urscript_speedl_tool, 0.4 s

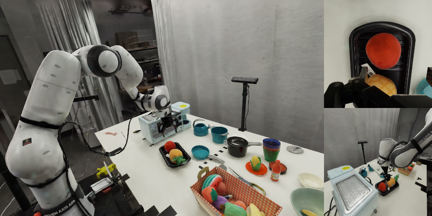R -26 502 870, 4 100 1, 94 -4 33, 88. Camera 636, -5 33 94, 99 16 0

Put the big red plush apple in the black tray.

speedl(in_tool([0.001, 0.001, 0.002, 0.00, 0.00, 0.00]), a=5)
rq_move(0)
